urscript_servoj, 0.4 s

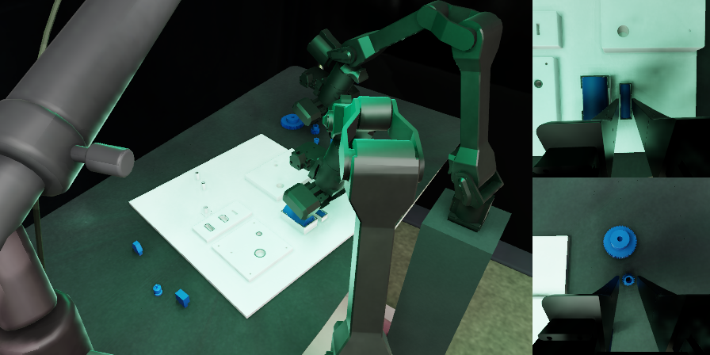R joints -11 106 68 -26 0 0, 419 -331 42, 43 -9 -90, -20 -98 0, 26. L joints -56 111 76 -42 -13 -45, 253 -65 33, 31 -5 -95, -18 -98 0, 18. Camera -68 533 652, 46 -62 -63, -80 -60 0
servoj([-0.1874, 1.8522, 1.1896, -0.4593, 0.0050, 0.0064]) # right
rq_move(179) # right
servoj([-0.9853, 1.9459, 1.3329, -0.7386, -0.2271, -0.7815]) # left
rq_move(202) # left

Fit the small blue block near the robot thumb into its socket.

rq_move(178) # right
servoj([-0.9854, 1.9085, 1.3871, -0.8225, -0.2280, -0.7815]) # left
rq_move(182) # left
